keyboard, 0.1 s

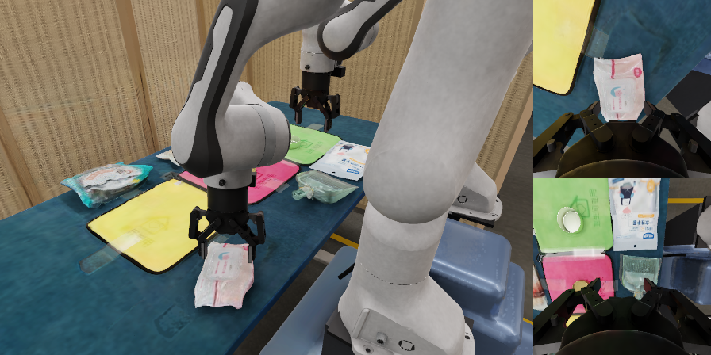R 130 350 894, 0 100 0, 79 0 -62, 85. L -77 469 491, -4 97 -23, 100 1 -10, 85. Camera 520, 0 50 86, 100 0 0

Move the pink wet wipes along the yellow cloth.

R> d1 r2 w4 L> f1
